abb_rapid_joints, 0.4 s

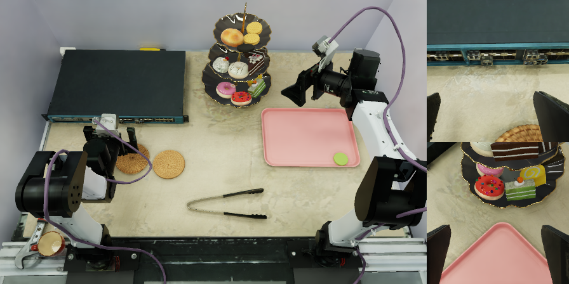R joints -6 90 70 -11 -50 -20, 432 -234 222, 63 69 -34, 72 -69 -8, 87. L joints -1 97 14 70 0 2, 369 299 53, 97 -2 -23, -2 -100 -3, 88. Camera -147 16 954, 47 -2 -88, -2 -100 1
T_ROB_R: MoveAbsJ [-6.4,90.2,70.1,-10.6,-50.2,-20.4], vmax, fine, tool0;
T_ROB_R: g_MoveTo 86.9;
T_ROB_L: MoveAbsJ [-0.6,96.5,13.7,69.9,0.2,2.3], vmax, fine, tool0;
T_ROB_L: g_MoveTo 87.8;

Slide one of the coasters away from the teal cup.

T_ROB_R: MoveAbsJ [-4.4,71.3,56.6,-9.0,-24.2,-8.6], vmax, fine, tool0;
T_ROB_R: g_MoveTo 87.4;
